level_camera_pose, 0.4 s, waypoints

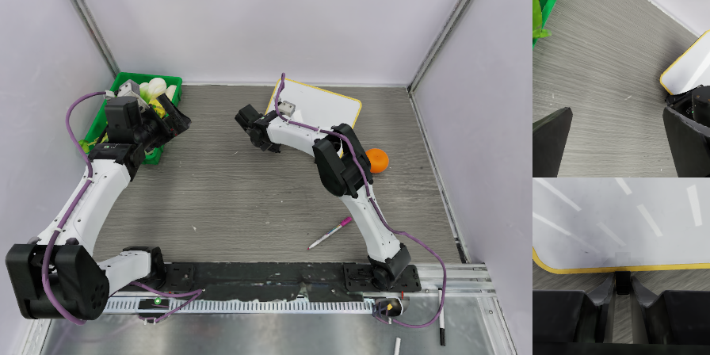R 49 809 602, 37 68 63, 86 0 -51, 13. L -244 618 510, 12 48 87, 84 -51 17, 89. Camera 836, 1 87 50, 100 -1 0
R512702400537568563586500449013 L439655377512548587584449517089

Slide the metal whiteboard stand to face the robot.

R527697411518565574596505472000
